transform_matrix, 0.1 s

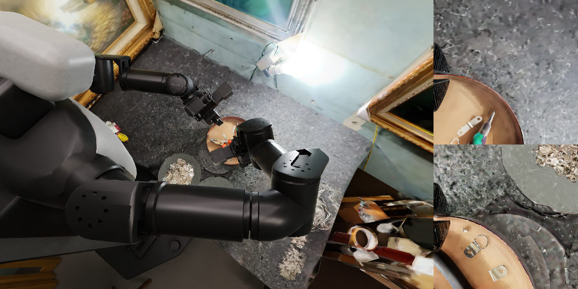R 345 -319 44, 0 0 -100, 55 84 0, 5. L 457 -132 46, 38 -14 -91, -36 -93 -1, 4. Camera 58 -395 951, 30 21 -93, 57 -82 0
right matrix: -0.838 0.546 0.000 0.345 0.546 0.838 0.001 -0.319 0.000 0.001 -1.000 0.044; gripper: 0.005
left matrix: 0.851 -0.360 0.383 0.457 -0.331 -0.933 -0.142 -0.132 0.408 -0.006 -0.913 0.046; gripper: 0.004

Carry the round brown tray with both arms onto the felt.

right matrix: -0.838 0.546 0.001 0.345 0.546 0.838 0.002 -0.288 0.001 0.002 -1.000 0.044; gripper: 0.000
left matrix: 0.849 -0.362 0.384 0.458 -0.332 -0.932 -0.143 -0.102 0.410 -0.006 -0.912 0.047; gripper: 0.000
